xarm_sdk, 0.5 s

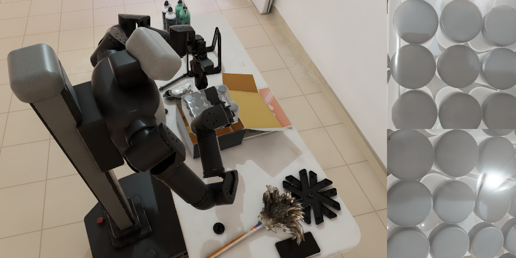R 374 27 189, 22 47 -86, 98 -7 21, 92. L 385 220 214, -1 -24 -97, -100 7 -1, 0. Camera -65 -655 1242, 25 53 -81, 91 -42 0
right.set_servo_cartesian([373.8, 26.6, 188.6, 166.2, -28.2, 92.5])
right.set_gripper_position(850)
left.set_servo_cartesian([385.5, 220.4, 213.7, -179.4, -14.0, -94.1])
left.set_gripper_position(0)

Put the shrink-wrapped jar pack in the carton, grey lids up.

right.set_servo_cartesian([367.1, 38.3, 108.0, 167.0, -18.9, 91.3])
right.set_gripper_position(846)
left.set_servo_cartesian([378.6, 205.4, 128.5, -180.0, -14.9, -95.4])
